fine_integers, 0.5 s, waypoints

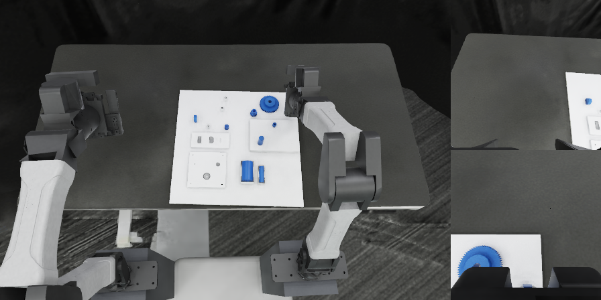R 463 -262 29, 63 -5 -77, -8 -100 0, 9. L 339 249 225, 74 0 -67, 1 -100 1, 74. Camera -39 -22 909, 39 -2 -92, -5 -100 1
46257,-26200,2939,29364,-1140,10473,936,33937,24907,22479,28682,189,12711,7350

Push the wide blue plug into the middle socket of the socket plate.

44714,-22429,6810,29352,-1093,10179,0,33936,24908,22475,28692,192,12695,7350
